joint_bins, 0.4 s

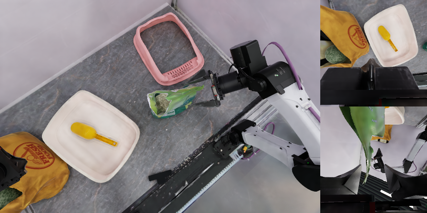R joints -11 57 58 -60 -56 112, 232 -183 298, 43 76 -48, -90 37 -21, 64. L joints -1 96 121 -79 2 7, 362 296 329, 58 -5 -81, -13 -99 -3, 0. Camera 147 -2 801, 21 -16 -96, -62 -78 0

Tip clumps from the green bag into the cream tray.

127 131 110 145 127 125 197 128 128 128 128 128 128 0
